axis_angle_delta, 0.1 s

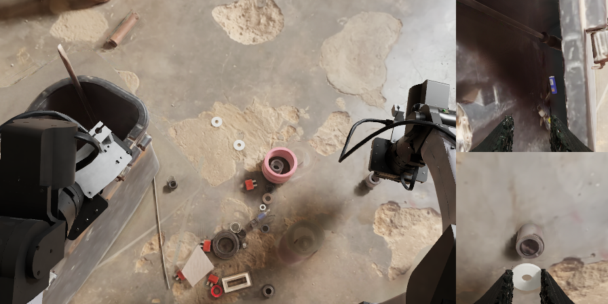R 286 -363 80, 1 -1 -100, -43 -90 0, 22. L 315 176 326, 51 11 -85, -68 -55 -48, 28. Camera 130 -11 877, 31 -6 -95, -20 -98 0

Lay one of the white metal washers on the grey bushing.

right position: -0.1 -0.1 -2.1; rotation: 0.42 0.74 -0.52 0.8; gripper: 1.2
left position: -1.3 -2.6 0.7; rotation: -0.89 -0.25 -0.37 5.1; gripper: 2.8
